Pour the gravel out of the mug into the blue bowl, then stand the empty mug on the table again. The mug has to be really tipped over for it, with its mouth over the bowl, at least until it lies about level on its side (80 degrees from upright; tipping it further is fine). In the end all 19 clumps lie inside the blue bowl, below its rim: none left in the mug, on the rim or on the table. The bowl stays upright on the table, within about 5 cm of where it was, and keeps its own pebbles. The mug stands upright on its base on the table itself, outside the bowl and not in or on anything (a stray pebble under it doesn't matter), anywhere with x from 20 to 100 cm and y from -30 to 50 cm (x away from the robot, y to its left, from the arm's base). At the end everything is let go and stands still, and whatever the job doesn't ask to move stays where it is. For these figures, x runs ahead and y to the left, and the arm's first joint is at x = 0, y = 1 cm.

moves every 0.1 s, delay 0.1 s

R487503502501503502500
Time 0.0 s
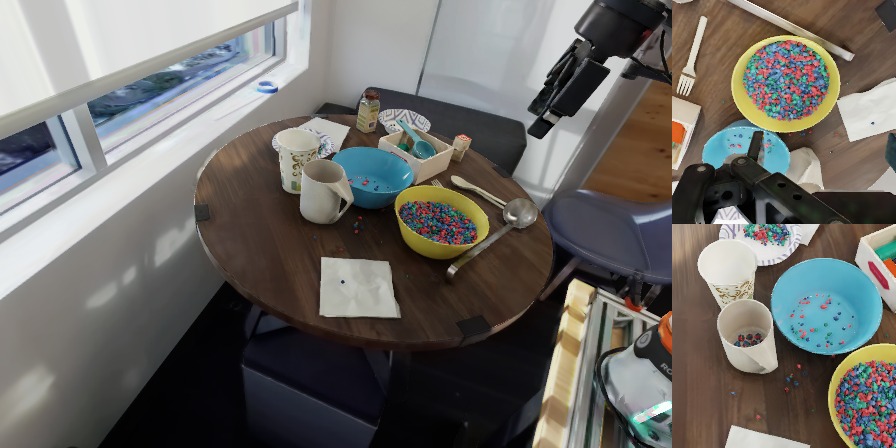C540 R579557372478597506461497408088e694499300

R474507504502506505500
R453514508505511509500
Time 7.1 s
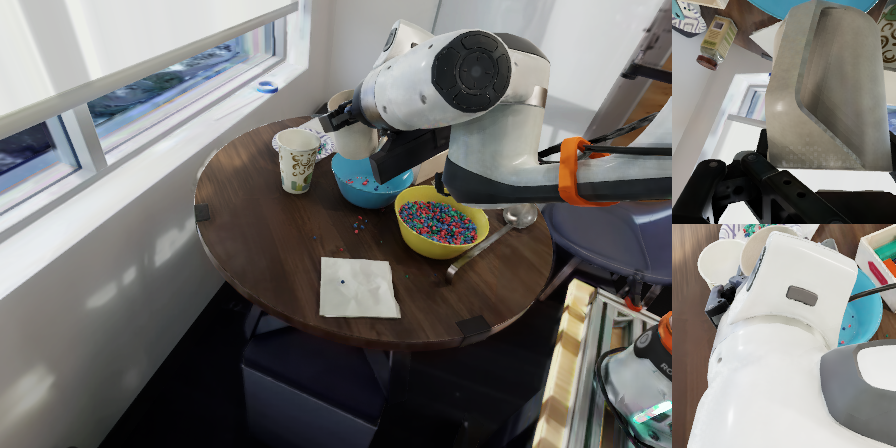C540 R519573409479551583418538456079e614507283

R536507522507496471490
R525502514504497480490
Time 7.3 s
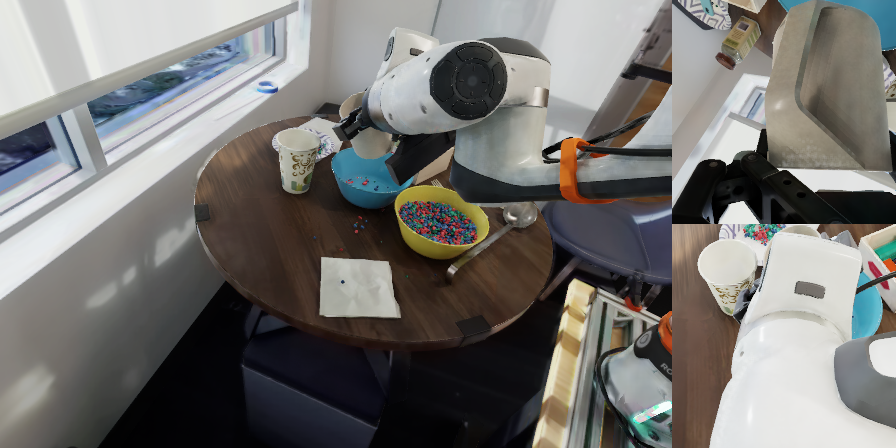C540 R524575413485550585426551456079e613507284

R517500508503498487490
R513499504502499491490
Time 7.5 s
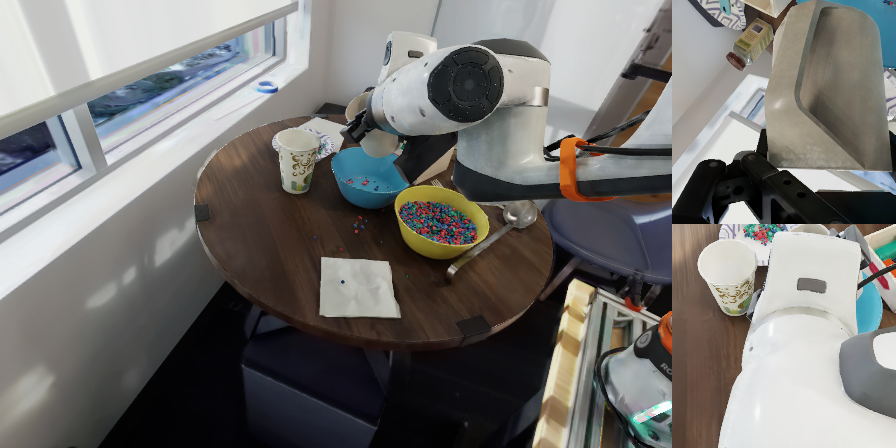C540 R526576415487550586431558456079e612507284

R511498503501500493490
R511498503501501494490
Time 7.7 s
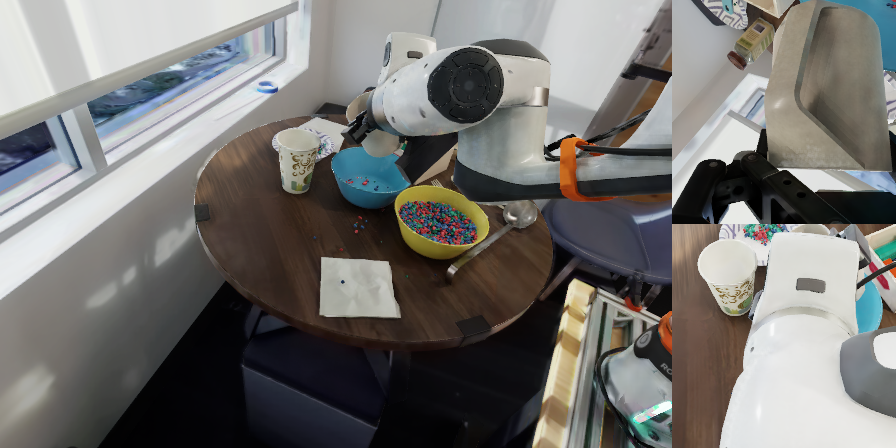C540 R527576415487550586432559456079e612507284

R511498503501501494490
R509498502501500496490
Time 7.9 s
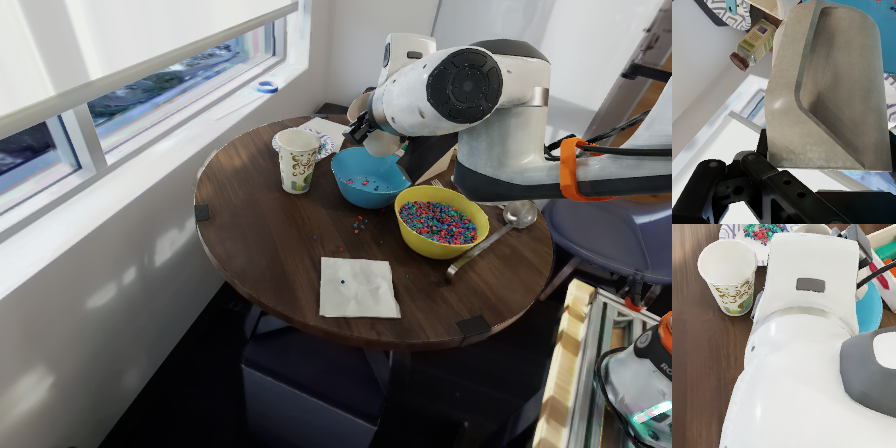C540 R528576416489550586434561456079e612507284

R506498500
R504499499
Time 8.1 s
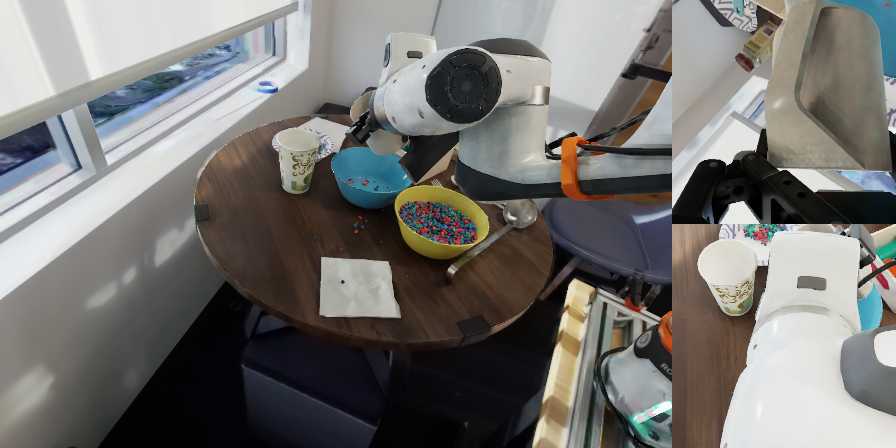C540 R529576416490549587435563457079e613507284

R502501498
R501501498
